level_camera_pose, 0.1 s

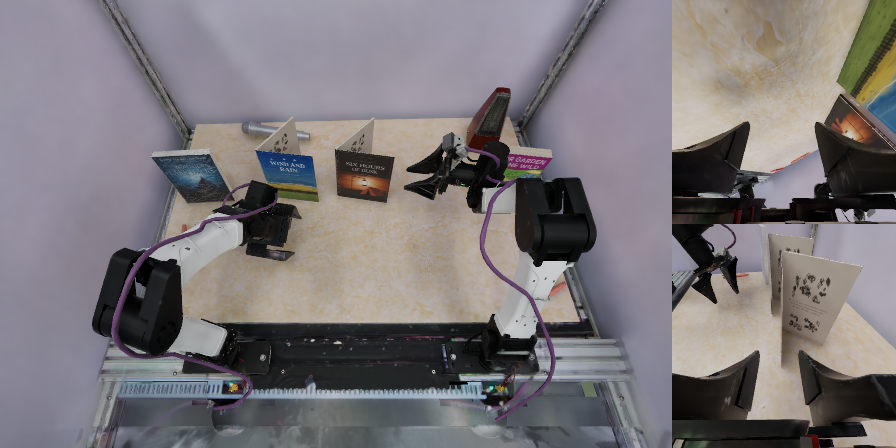R 171 717 534, -98 2 21, 21 -1 98, 53. L -146 791 408, 13 92 38, 19 -40 90, 90. Camera 863, -3 87 48, 100 4 0
R543679384402502521521499598053 L463698352513592538519460590090

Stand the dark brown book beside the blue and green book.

R544680374402502519519502598067
